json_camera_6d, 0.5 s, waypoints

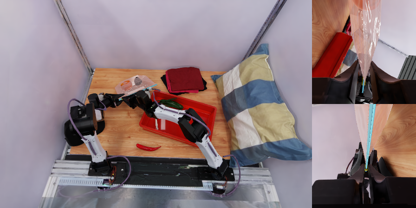R -197 -35 1030, -65 -38 65, 20 75 63, 6. L -215 -50 1057, 65 -51 57, -20 -83 -52, 22. Camera 995, 1 -53 -85
{"right": {"position": [-0.197, -0.035, 1.030], "rotation": [0.729, -0.545, 0.413, 0.200, 0.748, 0.633], "gripper": 0.006}, "left": {"position": [-0.215, -0.050, 1.057], "rotation": [-0.733, -0.224, 0.643, -0.198, -0.833, -0.517], "gripper": 0.022}}

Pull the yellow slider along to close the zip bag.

{"right": {"position": [-0.214, -0.036, 1.017], "rotation": [0.702, -0.563, 0.437, 0.169, 0.727, 0.666], "gripper": 0.000}, "left": {"position": [-0.215, -0.050, 1.057], "rotation": [-0.736, -0.218, 0.640, -0.202, -0.832, -0.516], "gripper": 0.000}}
